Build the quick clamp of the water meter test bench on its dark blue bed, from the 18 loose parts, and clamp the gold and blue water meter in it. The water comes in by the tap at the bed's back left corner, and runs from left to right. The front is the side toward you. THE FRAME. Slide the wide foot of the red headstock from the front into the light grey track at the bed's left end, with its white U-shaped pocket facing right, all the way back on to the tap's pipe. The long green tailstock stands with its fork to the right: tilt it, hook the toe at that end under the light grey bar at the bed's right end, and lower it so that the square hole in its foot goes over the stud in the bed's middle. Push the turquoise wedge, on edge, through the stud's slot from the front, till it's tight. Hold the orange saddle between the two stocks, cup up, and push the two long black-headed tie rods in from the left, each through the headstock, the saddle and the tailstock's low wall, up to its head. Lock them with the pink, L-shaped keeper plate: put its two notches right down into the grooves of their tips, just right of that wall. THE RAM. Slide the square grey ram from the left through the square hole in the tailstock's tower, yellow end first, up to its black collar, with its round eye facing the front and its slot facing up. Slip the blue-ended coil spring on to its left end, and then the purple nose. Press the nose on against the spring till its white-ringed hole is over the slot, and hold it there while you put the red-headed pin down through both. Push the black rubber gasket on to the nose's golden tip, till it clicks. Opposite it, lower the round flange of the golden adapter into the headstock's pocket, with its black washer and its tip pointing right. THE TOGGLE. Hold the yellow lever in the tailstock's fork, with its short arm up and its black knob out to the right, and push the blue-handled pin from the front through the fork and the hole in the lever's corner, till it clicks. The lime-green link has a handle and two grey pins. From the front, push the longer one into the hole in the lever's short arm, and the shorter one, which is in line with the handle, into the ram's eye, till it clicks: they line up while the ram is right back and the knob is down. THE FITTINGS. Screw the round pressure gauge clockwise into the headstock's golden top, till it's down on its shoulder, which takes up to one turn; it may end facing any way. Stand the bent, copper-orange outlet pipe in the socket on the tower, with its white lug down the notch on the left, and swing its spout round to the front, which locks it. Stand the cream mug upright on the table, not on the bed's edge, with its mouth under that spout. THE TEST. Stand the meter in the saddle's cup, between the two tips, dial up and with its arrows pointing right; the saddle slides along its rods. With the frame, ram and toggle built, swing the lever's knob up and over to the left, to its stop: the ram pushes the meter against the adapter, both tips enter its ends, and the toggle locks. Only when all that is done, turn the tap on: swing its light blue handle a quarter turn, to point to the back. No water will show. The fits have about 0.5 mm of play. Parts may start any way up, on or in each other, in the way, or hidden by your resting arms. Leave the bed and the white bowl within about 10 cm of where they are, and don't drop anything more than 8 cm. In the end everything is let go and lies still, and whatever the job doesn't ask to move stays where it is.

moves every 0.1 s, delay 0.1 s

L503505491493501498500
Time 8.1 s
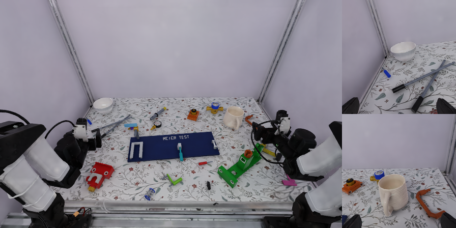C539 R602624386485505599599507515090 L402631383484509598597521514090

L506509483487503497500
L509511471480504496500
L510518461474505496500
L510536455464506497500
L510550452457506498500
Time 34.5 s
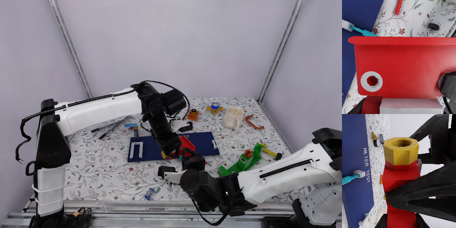C539 R511618342475516596497401516028 L499622344526597495548483414064

L492492498499500502511
R499496500 L488482500
R492493500500503510490 L489469503501500501500
R487494500499505515490 L491461506502500499500
R478498500498507522490 L482464510504499498500
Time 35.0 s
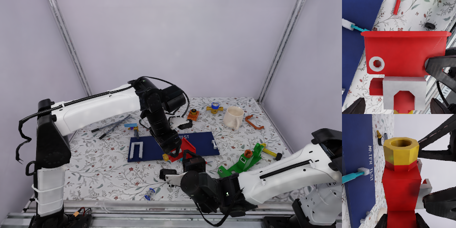C539 R512621342475518595494402517028 L498616344527596495547482414075

R472500500497509526490 L471473513505497499500
R472499499497509527490 L456486515506495499500
R476497500497509526490 L448491516509493498500
R480495499498509525490 L448494516511493496500
R480495498498509524490 L453496521513493494500
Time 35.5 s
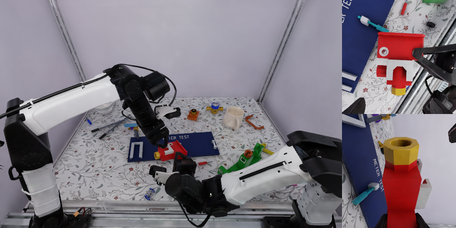C539 R503625343477519595516404523028 L487607345531595501550484415075

R480496498499509523490 L458500524514492493500
R480497497499509522490 L459504526514492494500
R480497497499509523490 L459506526514492494500
R480497498499510523490 L459505525515492493500
R481497498499509522490 L460506524514492493500
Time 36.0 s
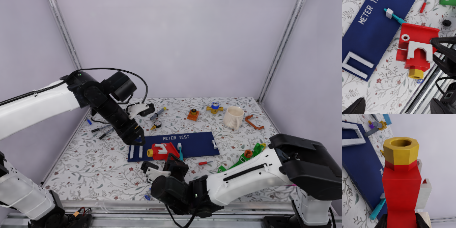C539 R496628343480520596538411526028 L468606348539591515557489419075

R481497498499509522490 L460506524514493493500
R482498497499509521490 L461506524514493493500
R482498497500509521490 L461507524514493493500
R480499497500510522490 L461508522514494494500
R480500497499510523490 L461507521514494494500
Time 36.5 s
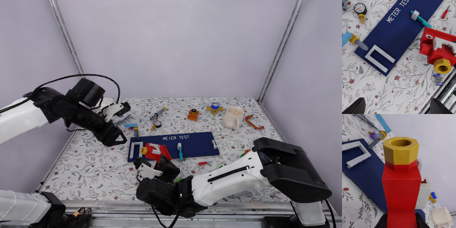C539 R488630343482521596558423528028 L451609353544584532566494425075

R483499497500509521490 L468507519512496495500
R482500497500510522490 L471507518510496496500
R480501497499510524490 L473508516509496497500
R474503497499511526490 L474509515506495498500
R474505497499512527490 L475510512505495498500
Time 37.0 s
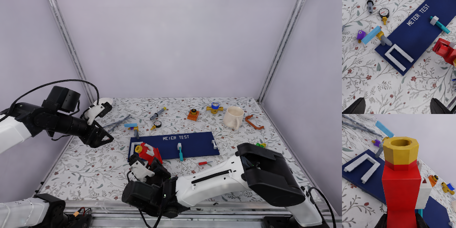C539 R479634344485523596576441526028 L437611357545577545573498431075

R476507497498512527490 L485506510504497499500
R478508497498512526490 L493506508
R480509499499512526490 L498504507
R480510500499512525490 L499504507
R481511500499511523490 L498505507
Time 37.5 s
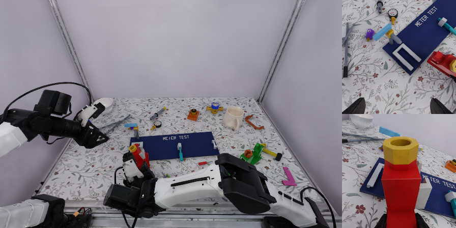C539 R468640345489526596593470519028 L432612358545574550575499434075

R485510500500510520490 L498505506
R492506498501508514490 L498505506
R495503498501506511490 L498504505
R495501498502504509490 L498503503
R495499499502504508490 L499502502
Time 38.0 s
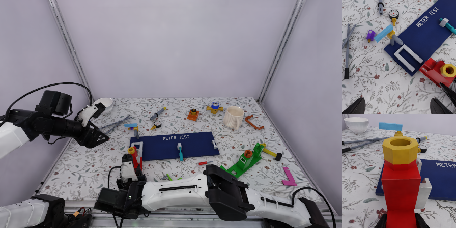C539 R461646345491528596599491511028 L432613360545574550575500434075

R495498498502503506490
R495500498503502505490
R498502498503502502490
R498503498503502502490
R497505498503502502490
